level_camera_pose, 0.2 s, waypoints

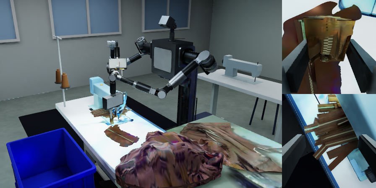R -191 590 2009, 5 92 -38, -99 1 -11, 51. L -198 764 1631, -2 100 5, 72 -2 70, 31. Camera 869, 0 34 94, 100 0 0
R452648752505592462401501489051 L450691658498600505572498570031

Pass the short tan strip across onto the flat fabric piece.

R453648752505592462401501490049 L452693655499600502572499569000
